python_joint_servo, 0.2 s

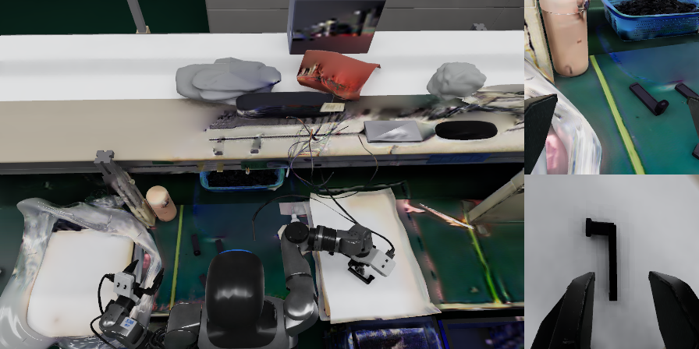R joints -95 -13 -101 -20 -29 60 -64, 146 -362 121, -28 -31 -91, -74 67 0, 32. L joints 10 18 77 -39 -15 51 -83, 163 280 149, 90 -34 -27, -34 -94 7, 82. Camera -96 -29 1101, 51 -3 -86, -4 -100 1
right.servo_j([-1.665, -0.223, -1.755, -0.356, -0.504, 1.056, -1.115])
right.gripper.move(0.032)
left.servo_j([0.175, 0.312, 1.347, -0.688, -0.268, 0.886, -1.443])
left.gripper.move(0.082)

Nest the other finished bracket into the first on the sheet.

right.servo_j([-1.650, -0.233, -1.894, -0.321, -0.431, 1.038, -1.079])
right.gripper.move(0.033)
